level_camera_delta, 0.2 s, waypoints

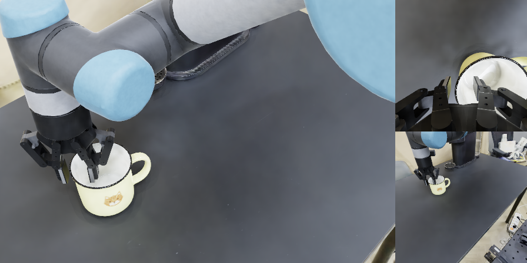R -187 574 472, 0 100 -1, 100 0 4, 35. Camera 642, 0 72 70, 100 0 0

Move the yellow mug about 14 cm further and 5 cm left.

R501496499500500500541
